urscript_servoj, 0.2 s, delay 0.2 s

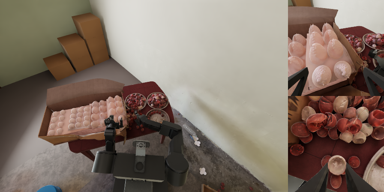R joints -56 11 81 -87 -58 -34 70, 450 56 70, 24 22 -95, 64 -77 -1, 30. L joints 7 -8 7 142 9 3 -80, 364 247 284, 93 2 -36, 3 -100 1, 99. Camera -110 -20 1204, 63 4 -78, 7 -100 1
servoj([-0.9792, 0.1861, 1.4206, -1.5253, -1.0092, -0.6014, 1.2279]) # right
rq_move(180) # right
servoj([0.1146, -0.1452, 0.1199, 2.4757, 0.1649, 0.0568, -1.3934]) # left
rq_move(2) # left

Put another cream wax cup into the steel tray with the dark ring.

servoj([-0.9779, 0.3663, 1.3760, -1.6316, -1.0520, -0.5297, 1.2107]) # right
rq_move(191) # right
